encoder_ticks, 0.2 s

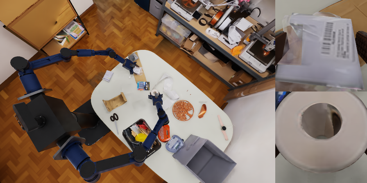R joints -20 55 -42 147 40 -68, 698 -242 56, 35 54 -76, 84 -55 -1, 71. L joints 17 87 -17 37 -33 -122, 716 46 32, 42 -56 -72, -80 -59 0, 74. Camera 413 -342 1341, 13 16 -98, 79 -61 0
1820,2678,1574,3720,2509,1270,71,2237,3037,1851,2469,1678,665,74

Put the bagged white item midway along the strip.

1830,2666,1560,3710,2514,1285,56,2228,2996,1786,2503,1692,621,75
